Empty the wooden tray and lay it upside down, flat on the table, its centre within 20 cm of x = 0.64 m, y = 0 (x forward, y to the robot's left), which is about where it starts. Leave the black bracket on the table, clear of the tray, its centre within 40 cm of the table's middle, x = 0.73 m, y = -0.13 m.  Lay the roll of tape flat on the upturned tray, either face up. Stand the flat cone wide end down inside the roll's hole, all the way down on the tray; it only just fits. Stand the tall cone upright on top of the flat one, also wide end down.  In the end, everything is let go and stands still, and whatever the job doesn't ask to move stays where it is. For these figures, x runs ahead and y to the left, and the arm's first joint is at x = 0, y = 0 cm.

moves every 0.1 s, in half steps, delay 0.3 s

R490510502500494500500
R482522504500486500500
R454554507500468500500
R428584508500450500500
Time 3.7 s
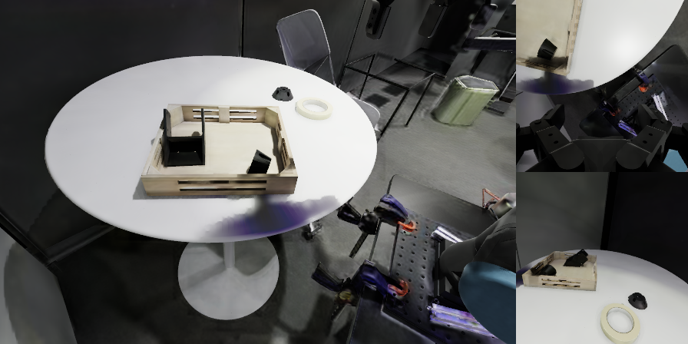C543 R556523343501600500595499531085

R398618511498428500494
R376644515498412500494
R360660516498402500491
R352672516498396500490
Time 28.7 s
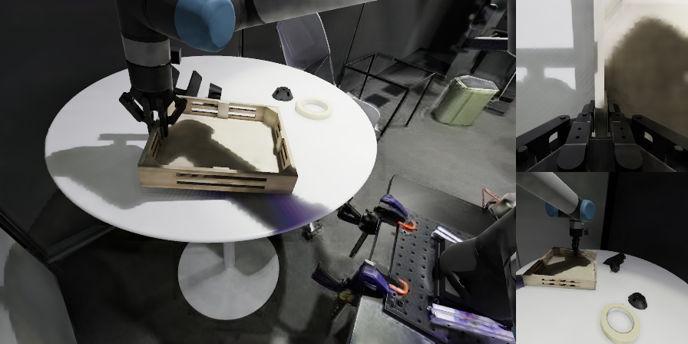C543 R455582364488599499599512508013

R466276499494500598490
R460280497493500602490
R456298497495500604490
R454314495495500606490
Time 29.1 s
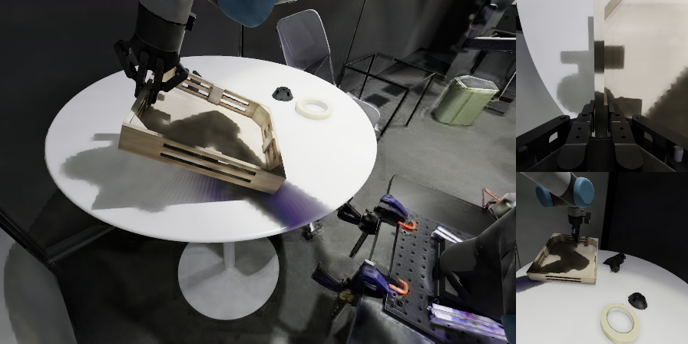C543 R452560364457590497590543506012

R456340495495500606490
R460362493495500606490
R470394493493498604490
R480422493493498602490
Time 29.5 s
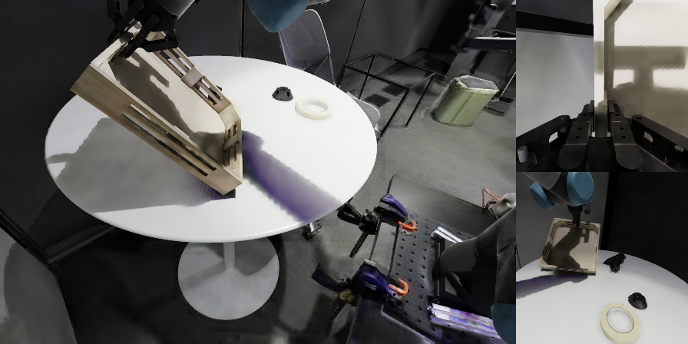C543 R445537364423564495564577504012

R500448494494498598490
R518468496496498594490
R542490497496498588490
R560504500496498582490
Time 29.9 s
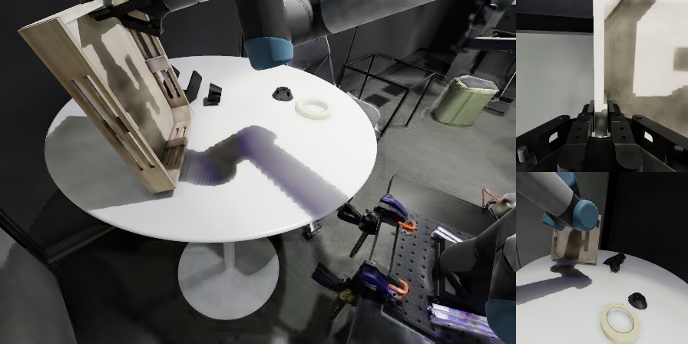C543 R440524364404526495526597501012

R572514500498498570490
R578520502499498558490
R568518502499498544490
R558514503499500532490
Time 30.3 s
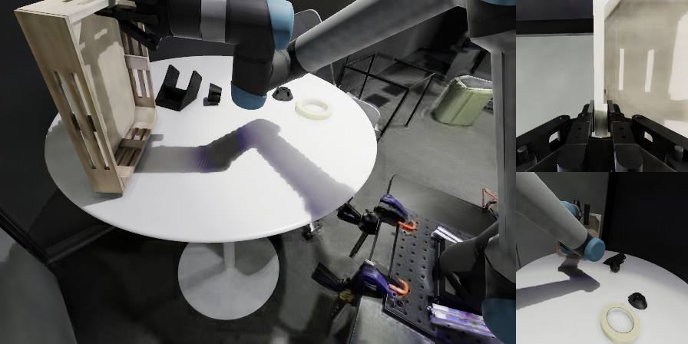C543 R443522364401489495490599498013

R540506503499500520490
R524502505500500512490
R514500504500500506490
R508498504
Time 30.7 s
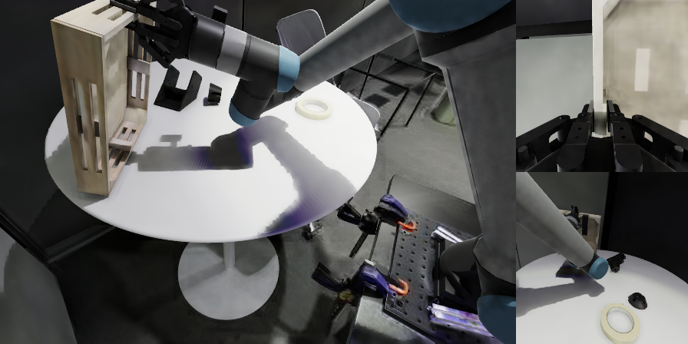C543 R451525363405470494470595497013

R504498504
R504498504
R502498504
R502498504
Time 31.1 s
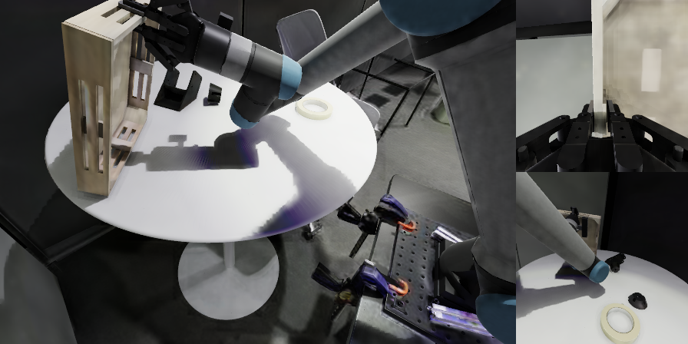C543 R453525363406466494466594497013

hold
hold
hold
hold
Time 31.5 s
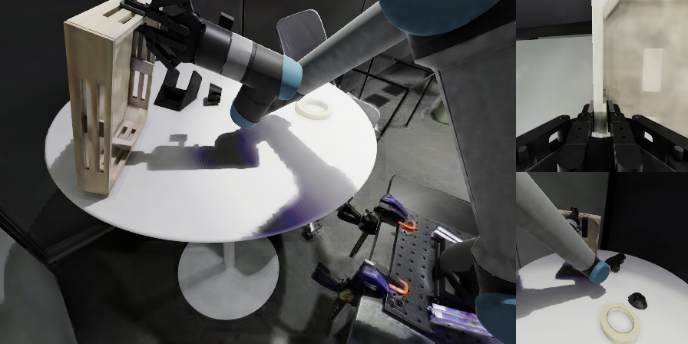C543 R454525364406466494466594497013

hold
R506498498502500496514
R514500498502500492509
R526500499503500480523
R536502499503500470523
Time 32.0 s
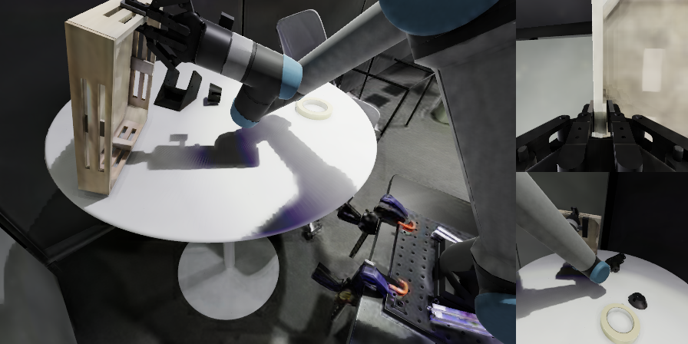C543 R454525364406466494466594497013

R552506501503500460537
R566512502503500452528
R580526502503500444540
R590540500506500436534
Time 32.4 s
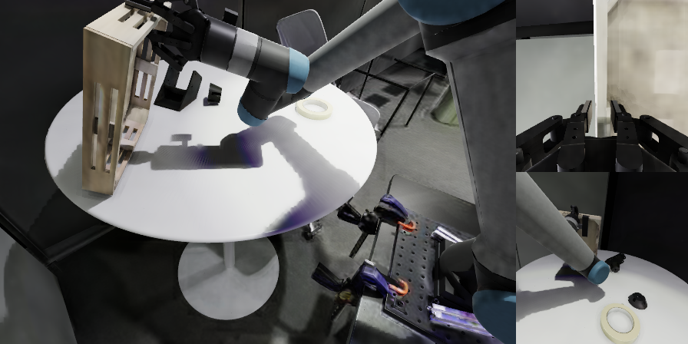C543 R456526364404473494473596498027

R600566501506500434540
R608588501506498432533
R616618499506498436525
R622642499504498438515
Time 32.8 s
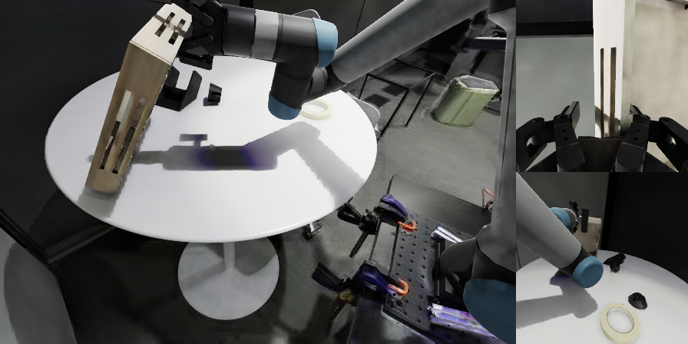C543 R464528366400495494495600499056

R620662499503498442507
R614674499503498446500
R602680499503498452500
R592682498503498458500
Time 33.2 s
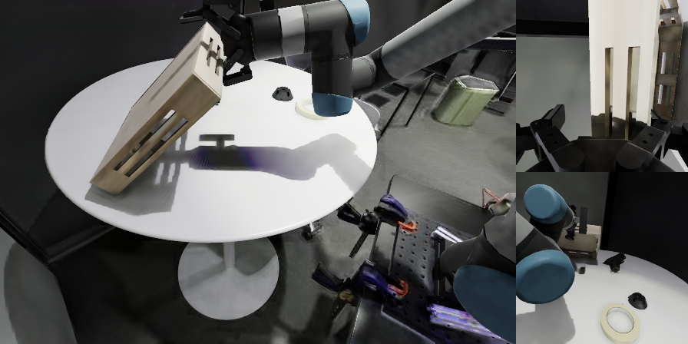C543 R477541367403523495523597502085

R576670498503498466500
R564656498503498472500
R548630497503500480500
R538610497500500484500
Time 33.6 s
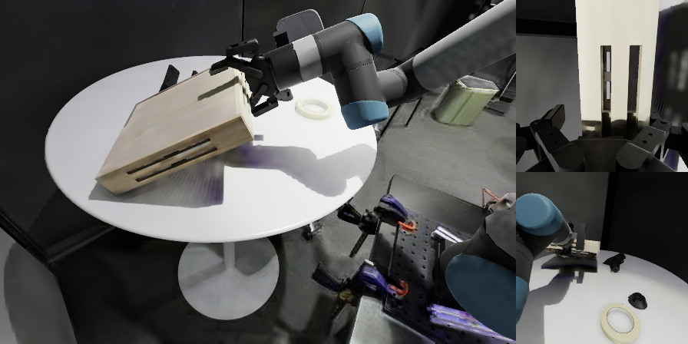C543 R488560367409541495541591503085

R534582497500500484500
R534558499500500482500
R540540499503500476500
R544532501503500472500
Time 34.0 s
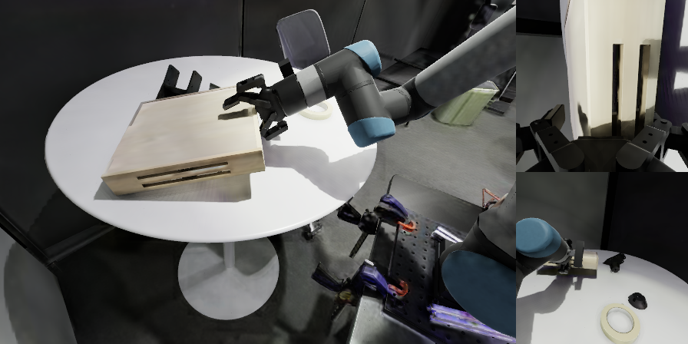C543 R496579367414551495551586504085

R552524501503500470500
R558522501503500470500
R558514501503500474500
R556510499503500478500
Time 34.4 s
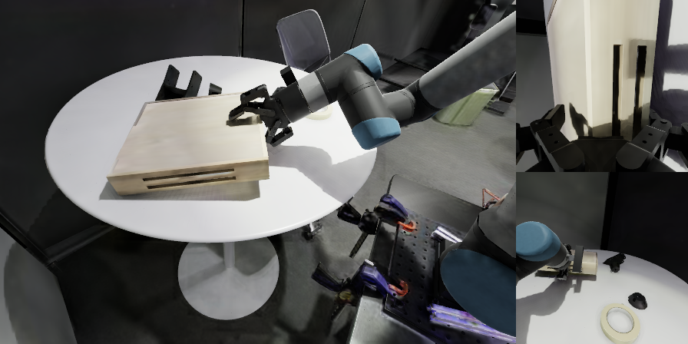C543 R499583367418557495557582504084

R548504499500500482500
R540500499500500486500
R528500499500500490500
R518500498500500494500
